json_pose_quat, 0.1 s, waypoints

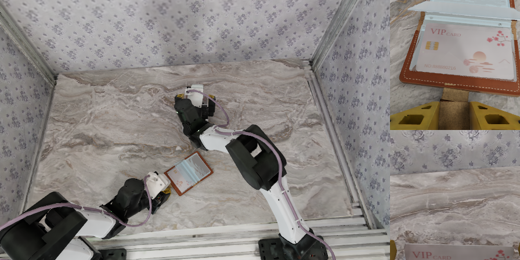R 541 -43 86, 94 -13 -32, -13 -99 1, 92. L 219 85 14, 51 -61 -61, -77 -64 0, 20. Camera -40 -20 913, 47 -1 -88, -6 -100 -2
{"right": {"position": [0.541, -0.043, 0.086], "rotation": [0.044, 0.811, -0.050, 0.582], "gripper": 0.092}, "left": {"position": [0.219, 0.085, 0.014], "rotation": [0.190, 0.811, -0.381, 0.400], "gripper": 0.020}}

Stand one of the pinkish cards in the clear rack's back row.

{"right": {"position": [0.541, -0.043, 0.088], "rotation": [0.040, 0.811, -0.056, 0.581], "gripper": 0.093}, "left": {"position": [0.219, 0.086, 0.014], "rotation": [0.192, 0.811, -0.381, 0.401], "gripper": 0.017}}
